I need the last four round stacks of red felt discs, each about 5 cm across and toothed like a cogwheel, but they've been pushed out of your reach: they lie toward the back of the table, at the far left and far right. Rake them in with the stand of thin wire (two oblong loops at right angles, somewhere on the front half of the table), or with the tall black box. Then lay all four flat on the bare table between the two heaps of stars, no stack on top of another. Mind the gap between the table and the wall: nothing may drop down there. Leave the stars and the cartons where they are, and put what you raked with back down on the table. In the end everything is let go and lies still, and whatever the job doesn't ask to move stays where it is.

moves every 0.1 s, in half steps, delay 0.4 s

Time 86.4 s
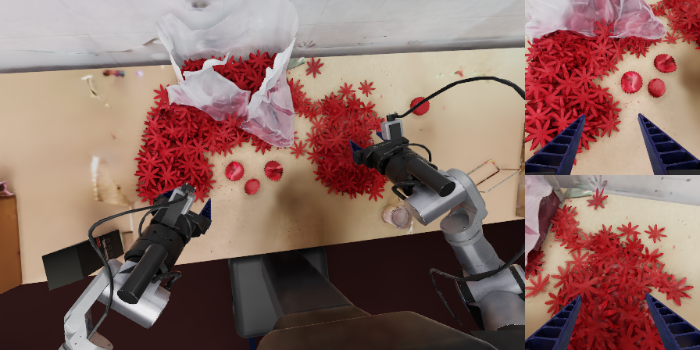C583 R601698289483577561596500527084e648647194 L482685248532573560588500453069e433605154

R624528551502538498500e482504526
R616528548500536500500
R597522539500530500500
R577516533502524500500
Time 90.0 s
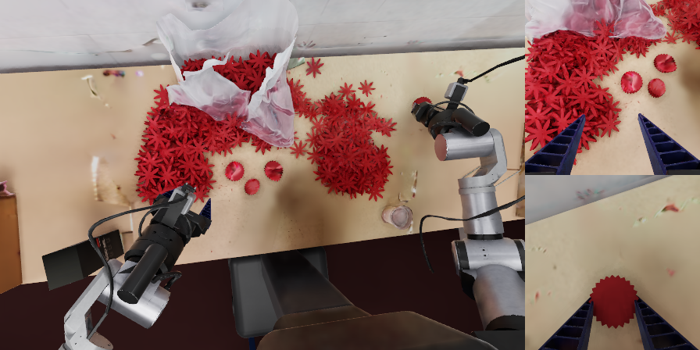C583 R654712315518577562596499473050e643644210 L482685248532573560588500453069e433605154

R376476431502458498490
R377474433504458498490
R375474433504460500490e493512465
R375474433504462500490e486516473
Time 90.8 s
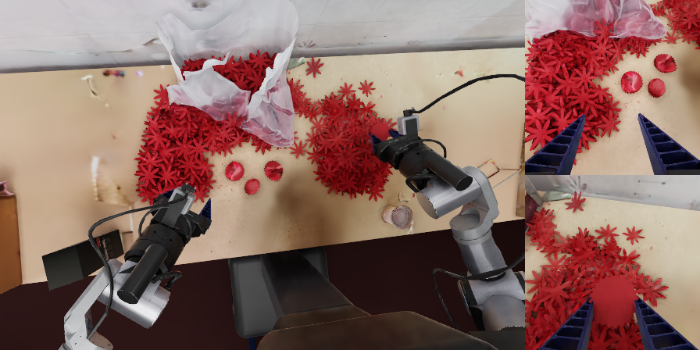C583 R602697288480575563594498533050e648647190 L482685248532573560588500453069e433605154

R385530421496464500490
R388534426496466500490
R405544435496472502490e463520491
R423552445496476500490e465518489
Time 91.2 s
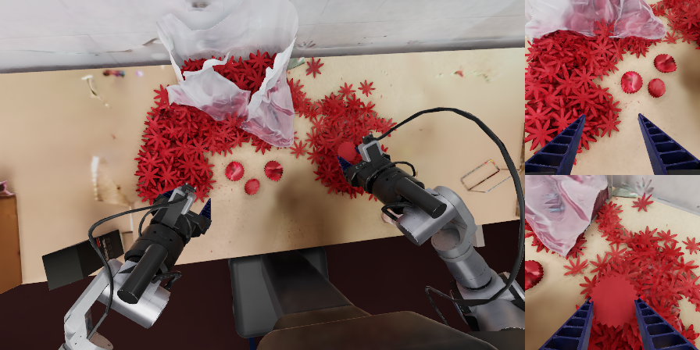C583 R580697275465574557584498555050e645650188 L482685248532573560588500453069e433605154

R446558457496482500490
R460556470498488500490
R480554482498494498490
R487548487498496500490
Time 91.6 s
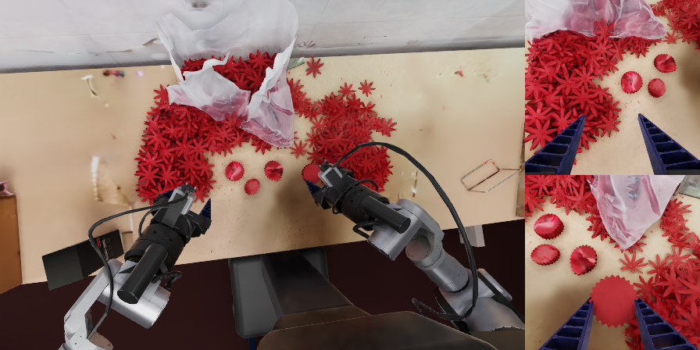C583 R558705260453575545569499573050e638654187 L482685248532573560588500453069e433605154

R494538495
R498528498
R500516500500498498525
R502508500500498498525
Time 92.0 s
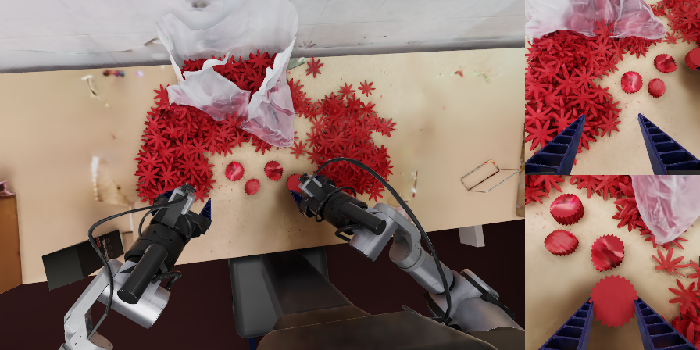C583 R550716254449576540563500578050e634656185 L482685248532573560588500453069e433605154

R502500502500500500520
hold
hold
hold
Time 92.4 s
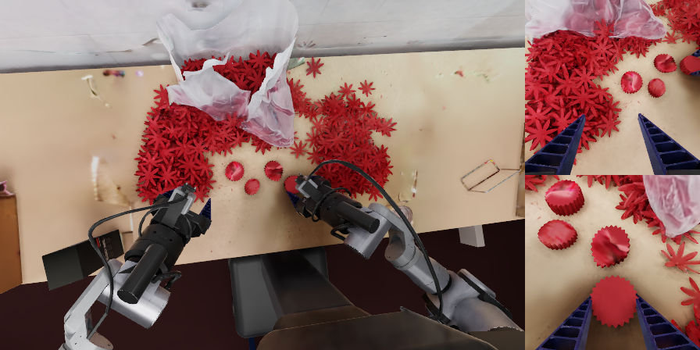C583 R550720254449576540562500579070e633656185 L482685248532573560588500453069e433605154

R504488500
R506474497
R519448490
R531428485
R544418484
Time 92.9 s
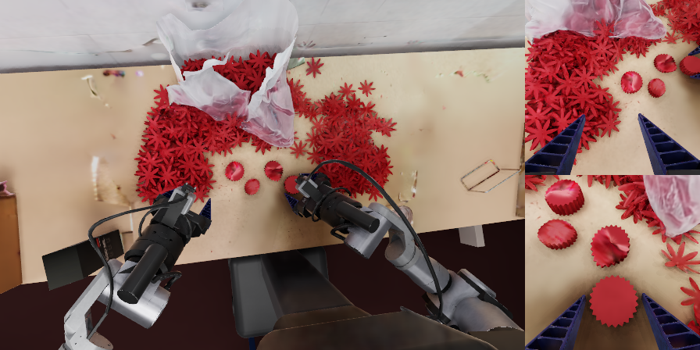C583 R550720254449576540562500579074e634655185 L482685248532573560588500453069e433605154

R554418481
R554434483
R548448484
R535468489
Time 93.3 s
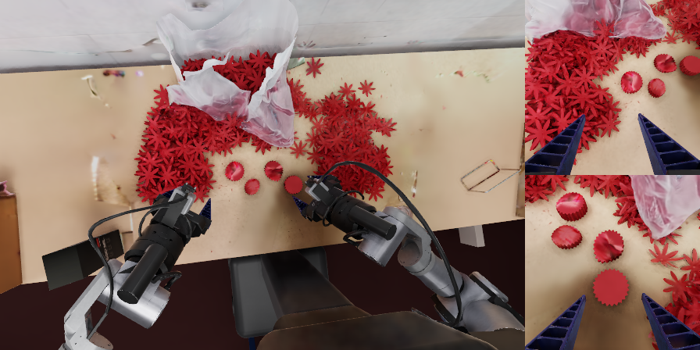C583 R556707251449577539562501579074e641652184 L482685248532573560588500453069e433605154

R523482494
R510492497
R502498500
R500500500
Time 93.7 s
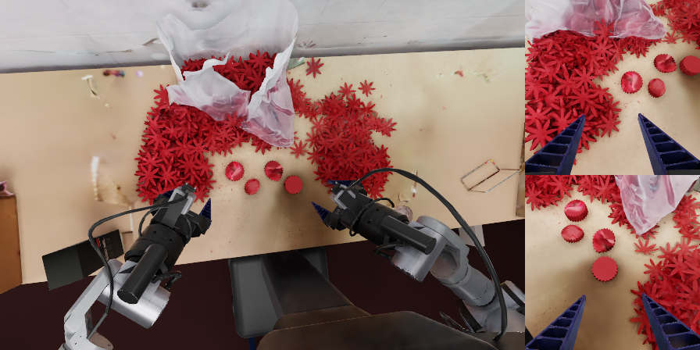C583 R565696248449576540562501579074e649647181 L482685248532573560588500453069e433605154

hold
hold
hold
hold
